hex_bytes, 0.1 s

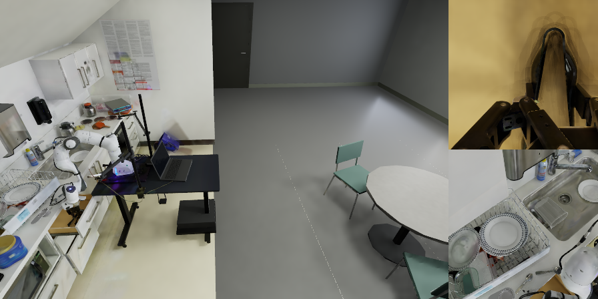R -1332 1691 1429, -19 98 -1, 98 20 5, 46. Camera 1553, 0 56 83, 100 0 0

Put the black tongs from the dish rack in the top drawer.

801806803800800800EEB
